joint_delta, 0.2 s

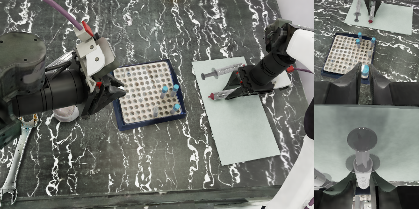R joints -7 126 91 -59 -9 68, 386 -294 15, -5 17 -98, -97 -25 1, 21. L joints -37 69 46 5 26 9, 265 20 229, 42 -86 -28, -90 -44 -1, 14. Camera 23 15 703, 41 -13 -90, 1 -99 14

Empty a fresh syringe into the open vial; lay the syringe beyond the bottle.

R500494507474498498479 L500500500500500500486
